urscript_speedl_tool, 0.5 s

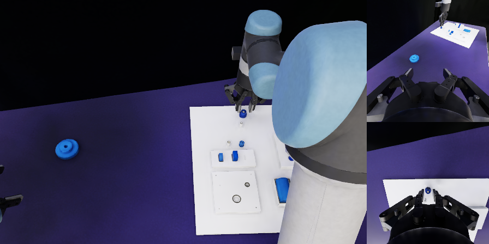R 176 755 612, 0 100 0, 100 0 3, 27. L -373 665 325, 57 64 51, 66 0 -75, 85. Camera 803, 0 81 59, 100 0 0

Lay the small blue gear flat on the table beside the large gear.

speedl(in_tool([0.000, 0.000, 0.004, 0.00, 0.00, 0.00]), a=5) # right
rq_move(204) # right
speedl(in_tool([0.000, 0.000, 0.000, 0.00, 0.00, 0.00]), a=5) # left
rq_move(0) # left
